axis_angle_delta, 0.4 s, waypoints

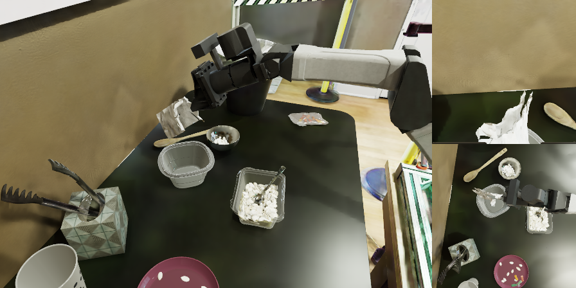R 656 -4 285, 88 1 -47, 1 -100 0, 7. Camera 362 541 641, 31 -73 -61, -92 -39 0

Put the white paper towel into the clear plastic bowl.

position: 0.0 -0.8 1.9; rotation: -0.17 -0.82 -0.55 2.9; gripper: 0.0
